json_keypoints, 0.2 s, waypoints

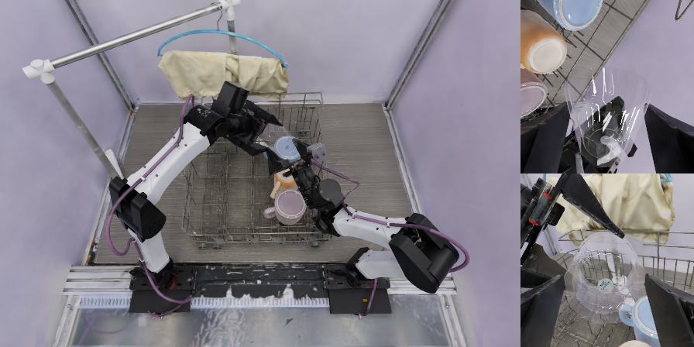R 316 -72 294, 86 41 32, 47 -87 -14, 88. L 352 -37 297, 43 -57 -71, 57 -44 70, 78. Camera -164 -9 970, 50 0 -87, -1 -100 -1
{"right": {"points": [213.2, -120.7, 255.6, 290.5, -24.4, 301.3, 341.2, -118.9, 286.5]}, "left": {"points": [300.4, 30.7, 381.7, 379.4, -58.8, 331.3, 323.6, -15.6, 262.8]}}

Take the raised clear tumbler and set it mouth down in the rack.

{"right": {"points": [223.7, -117.0, 259.9, 299.1, -21.3, 309.8, 350.9, -115.2, 293.8]}, "left": {"points": [299.5, 31.3, 383.1, 373.6, -55.3, 327.3, 327.0, -18.5, 269.6]}}
